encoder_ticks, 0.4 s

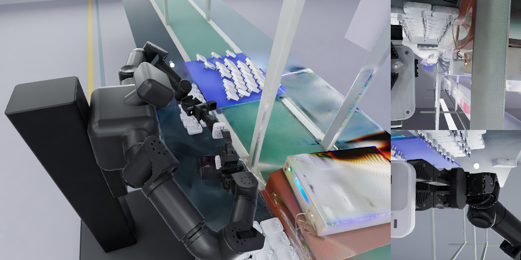R joints -54 -62 84 -110 36 -29 -19, 350 28 214, 14 99 -1, 4 0 100, 108. L joints 90 102 54 -116 142 26 -37, 350 92 196, 21 -98 -1, 4 0 100, 14. Camera 22 -679 1002, 20 69 -70, 96 -28 0
1428,1347,3001,797,2462,1720,1834,108,3069,3206,2662,729,3663,2339,1623,14

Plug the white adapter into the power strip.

1428,1388,3000,810,2451,1734,1853,107,3069,3206,2663,728,3661,2339,1624,0
